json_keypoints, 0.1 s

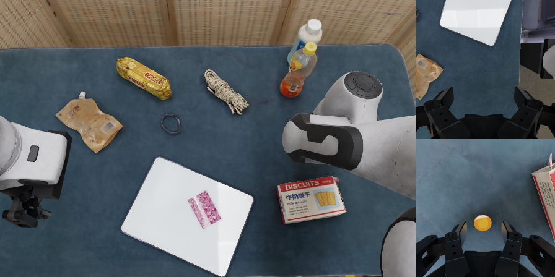R 523 -319 39, -1 -1 -100, -96 26 0, 50. L 327 247 313, -3 2 -100, -100 1 3, 85. Camera 217 -29 872, 36 -1 -93, 2 -100 1
{"right": {"points": [524.2, -318.6, 159.2, 557.5, -328.5, 39.1, 489.5, -309.9, 39.4]}, "left": {"points": [331.1, 244.4, 432.8, 274.6, 247.3, 314.7, 379.5, 246.3, 311.1]}}

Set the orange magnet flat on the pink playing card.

{"right": {"points": [525.5, -318.8, 151.2, 558.9, -328.6, 31.1, 490.8, -310.1, 31.3]}}
